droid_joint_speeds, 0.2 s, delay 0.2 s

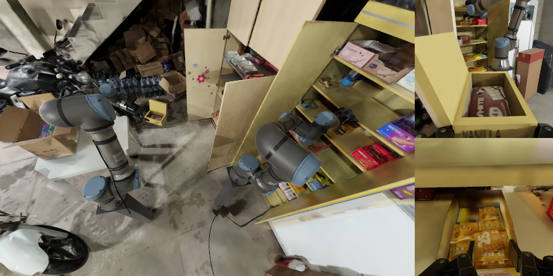R joints -151 -75 -125 -11 72 10, 62 -997 601, 12 -87 -48, -99 -13 0, 49. L joints -81 -114 -91 -129 40 161, 466 159 425, -45 -85 -27, -88 47 -2, 79. Camera -324 -13 1188, 57 -20 -80, -21 -97 10

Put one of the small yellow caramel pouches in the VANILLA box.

[0.00, -0.02, 0.01, 0.02, 0.00, 0.00, 0.44, 0.00, 0.00, 0.00, 0.00, 0.00, 0.00, 0.30]
